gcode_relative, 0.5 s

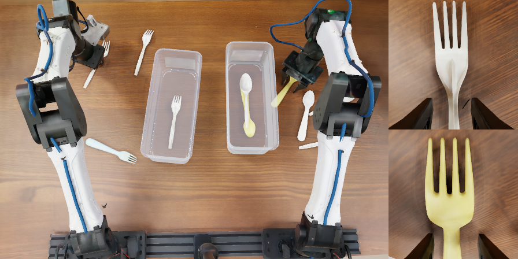R 444 -270 14, -21 18 -96, -64 -77 -1, 38. L 536 316 18, 23 -9 -97, -40 -92 -1, 34. Camera 22 28 908, 31 -1 -95, -2 -100 0

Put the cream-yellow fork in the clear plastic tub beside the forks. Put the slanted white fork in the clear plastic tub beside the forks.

T1 G91 G1 X0.0 Y-0.4 Z1.3 A0.0 B-0.1 C-0.1 S0.0
T2 G91 G1 X0.0 Y0.4 Z-1.1 A0.0 B0.0 C0.0 S35.1
